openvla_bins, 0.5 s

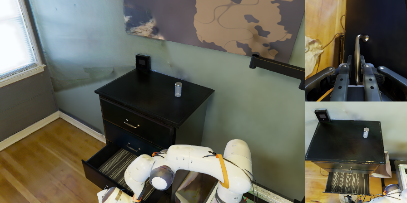R -283 623 1522, -9 6 99, 40 -91 9, 20. Camera 791, 0 -84 -55

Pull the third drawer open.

128 128 128 128 128 127 116
